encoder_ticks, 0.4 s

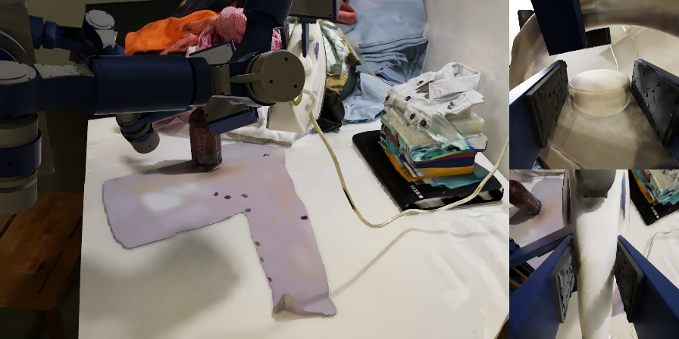R joints -9 91 65 -65 44 114 -8, 532 -89 393, 28 31 -91, 73 -68 -1, 26. L joints 16 101 25 -77 34 82 -85, 529 -81 356, 90 -33 28, -14 -84 -52, 47. Camera -62 -1105 842, 39 77 -51, 89 -45 0
1941,3084,2791,1306,2547,3345,1957,26,2231,3194,2329,1178,2431,2983,1082,47

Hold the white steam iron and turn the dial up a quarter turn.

1941,3084,2791,1306,2547,3344,1957,0,2233,3197,2330,1180,2433,2985,1082,60
